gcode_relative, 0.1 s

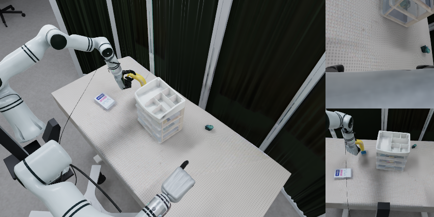R 344 -381 173, 43 53 -73, 85 2 52, 106, tips -23 66 141, -31 158 141, -33 83 87, -45 85 69, -60 79 59. L 577 221 154, 96 -8 -28, -24 30 -92, 31, tips -11 95 117, 6 122 147, 14 81 85, 30 85 76, 47 83 69. Camera 79 -583 967, 43 48 -76, 75 -67 0

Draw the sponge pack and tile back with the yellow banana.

T1 G91 G1 X0.0 Y0.0 Z0.0 A0.0 B0.0 C0.0 S106.0
T2 G91 G1 X-4.7 Y-0.1 Z-0.4 A0.0 B0.0 C0.0 S0.0
